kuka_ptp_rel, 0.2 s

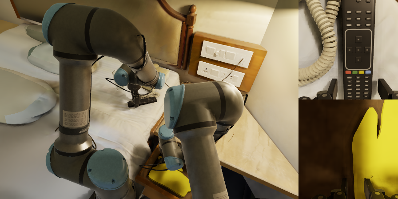R joints 129 -31 110 -177 -96 131, 380 198 26, 16 -1 -99, -99 4 -16, 28. L joints 99 -65 117 -141 -89 55, 491 465 253, -1 0 -100, -72 -69 1, 63. Camera -211 -3 1047, 65 35 -68, 48 -88 0

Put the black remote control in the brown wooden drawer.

R: PTP_REL {A1 -0.06, A2 0.01, A3 -0.06, A4 -0.06, A5 0.01, A6 -0.03}
R: GRIP(25.2)
L: GRIP(58.2)
